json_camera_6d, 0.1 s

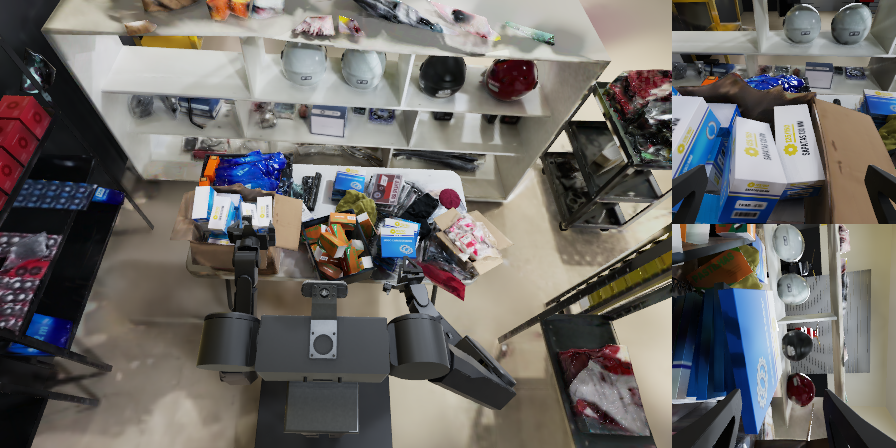R 243 139 1348, -19 -77 60, 13 -63 -77, 51. L -266 -1 1234, -3 -65 76, 100 1 4, 99. Camera 1439, 2 -50 -87
{"right": {"position": [0.243, 0.139, 1.348], "rotation": [-0.972, 0.069, -0.223, 0.132, -0.629, -0.766], "gripper": 0.051}, "left": {"position": [-0.266, -0.001, 1.234], "rotation": [0.035, -0.762, -0.647, 0.999, 0.010, 0.042], "gripper": 0.099}}

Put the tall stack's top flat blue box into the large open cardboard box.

{"right": {"position": [0.242, 0.140, 1.362], "rotation": [-0.970, 0.137, -0.200, 0.081, -0.594, -0.800], "gripper": 0.051}, "left": {"position": [-0.266, -0.001, 1.234], "rotation": [0.035, -0.762, -0.647, 0.999, 0.010, 0.042], "gripper": 0.099}}
